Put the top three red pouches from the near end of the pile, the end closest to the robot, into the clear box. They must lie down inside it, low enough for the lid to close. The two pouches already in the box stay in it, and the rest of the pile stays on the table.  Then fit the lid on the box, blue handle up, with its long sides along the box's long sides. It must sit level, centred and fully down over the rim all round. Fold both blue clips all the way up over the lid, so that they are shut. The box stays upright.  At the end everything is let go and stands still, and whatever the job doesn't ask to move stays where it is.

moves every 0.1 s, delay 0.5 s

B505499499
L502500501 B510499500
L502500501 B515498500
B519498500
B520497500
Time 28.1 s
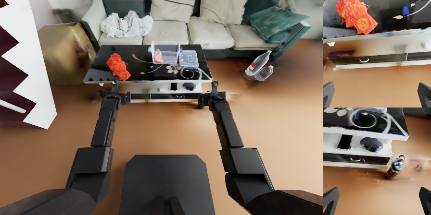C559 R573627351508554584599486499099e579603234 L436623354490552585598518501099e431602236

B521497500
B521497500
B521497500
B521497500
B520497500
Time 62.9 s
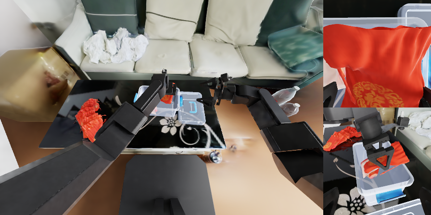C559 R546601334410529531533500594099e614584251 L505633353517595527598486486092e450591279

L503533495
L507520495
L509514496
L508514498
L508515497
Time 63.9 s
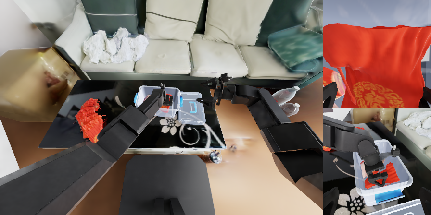C559 R546601334410529531533500594099e614584251 L503658351517595525598486487092e453591278

L508503502e505494508
L508501502e503494508
L505498503501501501514
L504497503501500500508
L504497503501500500506
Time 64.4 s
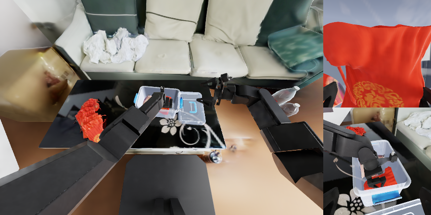C559 R546601334410529531533500594099e614584251 L503664350517596524598486487092e454591279

L504497503
L504497503
L504497503
L504497502
L505497501
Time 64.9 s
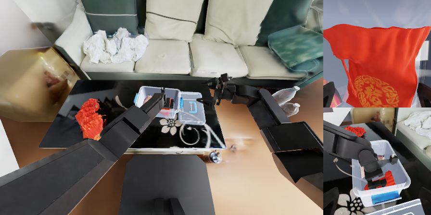C559 R546601334410529531533500594099e614584251 L505665350518595524598485487098e455590280

L504498501
L503498501
hold
hold
hold
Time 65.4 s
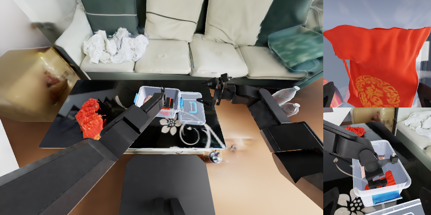C559 R546601334410529531533500594099e614584251 L505664351518595524598485487098e455590280

L501487500
L501475500
L502455503502501499500
L496446501
L492441503504501500500
L495441502504501499500
L484449493503498499500
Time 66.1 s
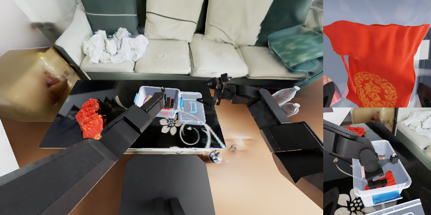C559 R546601334410529531533500594099e614584251 L507660350518596522598484488098e454590280

L470456488503495500500
L460476483502493501500
L461495478501493500500e463504483
L464507472498493500500e464504480
L473506480499497501500
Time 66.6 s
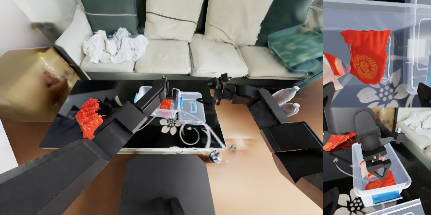C559 R546601334410529531533500594099e614584251 L506636349518596521598484489098e448590280

L475504482499497501500
L472505477498494500500
L463507473498493501500e465499480
L469507481499495502500e469494488
L471504483500497502500
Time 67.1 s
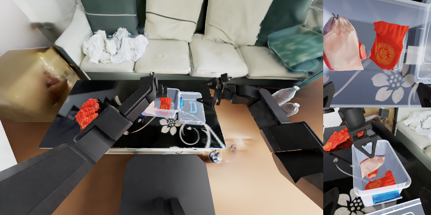C559 R546601334410529531533500594099e614584251 L489626343514596526599485501098e433590275

L473503479499495500500
L467506472498493499500
L470508479498495501500e472493485
L472507481498495501500e472490488
L469504481499495502500
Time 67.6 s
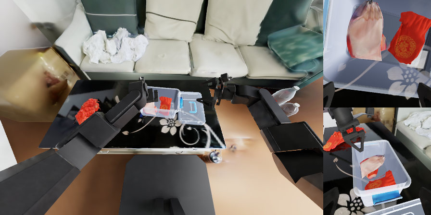C559 R546601334409529531533500595099e614584251 L478627336511596526599486510098e422589269

L465503478499494500500
L475507479498496500500
L474509477498495500500
L471506479499494500500e477492480
L462509473498492501500e471489474
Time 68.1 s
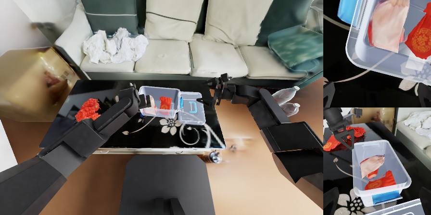C559 R546601334410529531533500594099e614584251 L467630328508597525597487519098e414588264

L470506480499496503500
L478508477497496500500
L473507477498494499500
L463509473498493501500
L471506479498495502500
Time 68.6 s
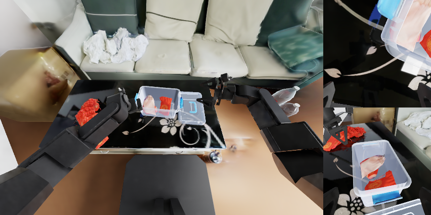C559 R546601334410529531533500594099e614584251 L455631321507596525595486529098e405586255

L475505480498495501500
L473504479499494499500
L463509471497493501500
L472506478498495502500
L475504482499496501500
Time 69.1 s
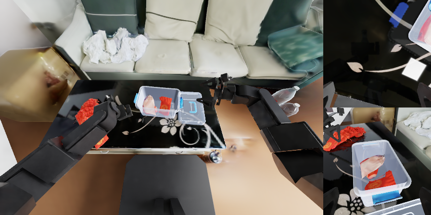C559 R546601334410529531533500594099e614584251 L441635312502597523591489539098e397584243

L472504479499495500500
L461508471497493501500
L472505479497495501500
L473504482498495502500
L469505480499494501500
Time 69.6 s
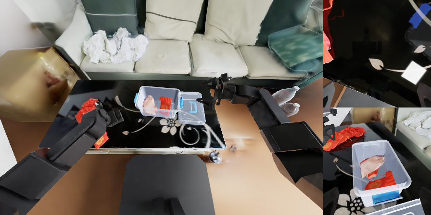C559 R546601334410529531533500594099e614584251 L431637306501597524587487547098e393582233

L461509471497492502500
L471506477497495502500
L472507480497495502500
L468508480498494502500
L464511474496493502500
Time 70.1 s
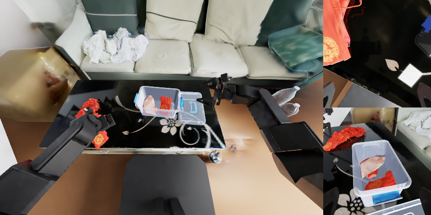C559 R546601334410529531533500594099e614584251 L419639299500597523582487555098e391580223

L469509477496494502500
L478511487498497502500
L486514492
L490516492497498501500
L492514492497498500500
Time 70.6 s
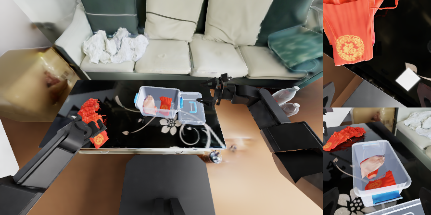C559 R546601334410529531533500594099e614584251 L407643290497598521577489563098e389577214

L496512494
L497511494
L497511496
L497511496
L497509497
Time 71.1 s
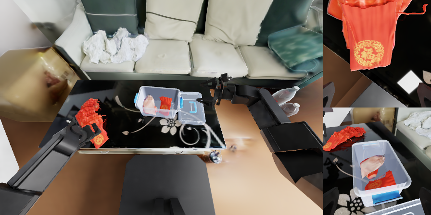C559 R546601334410529531533500594099e614584251 L401647288494598520576491565098e389576211

L498505498
L499502499
hold
L499501499
L499501499
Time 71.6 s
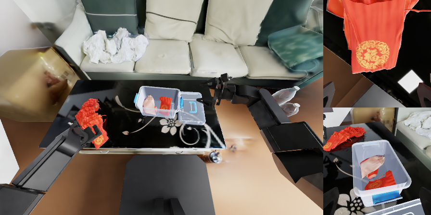C559 R546601334410529531533500594099e614584251 L400651288494598519575492565098e390577211

L499501499
hold
hold
hold
L498509502500499500500
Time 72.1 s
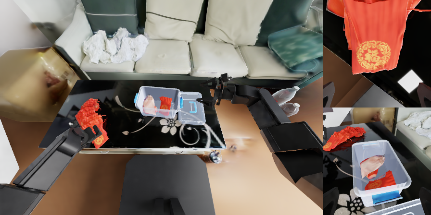C559 R546601334410529531533500594099e614584251 L400652287495598519575492566098e390578211

L497515503
L498518502500498500500
L499516500
L499513500
L498510501500499499500
L499509501
L498509500
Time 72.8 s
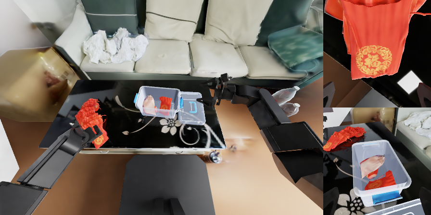C559 R546601334410529531533500594099e614584251 L399656289494598520574491566098e391579212

L499508501
L499507502500498500500
L500505501
L501503500
hold
